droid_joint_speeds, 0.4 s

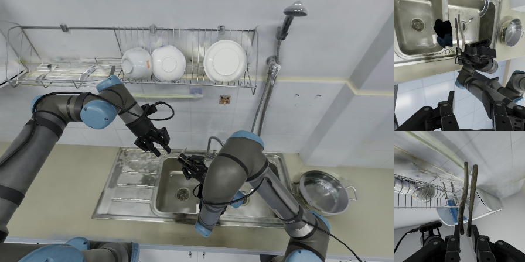R joints -30 -141 -125 108 93 123, 390 57 425, 43 83 35, -34 51 -79, 21. L joints -89 -77 -101 -107 61 6, 339 115 536, -19 -50 -85, 3 -86 50, 47. Camera -104 -39 1162, 67 4 -75, 5 -100 0

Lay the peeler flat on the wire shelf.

[0.00, 0.00, 0.00, 0.00, 0.00, 0.00, 1.00, 0.15, -0.16, -0.19, 0.20, -0.31, 0.02, 0.48]
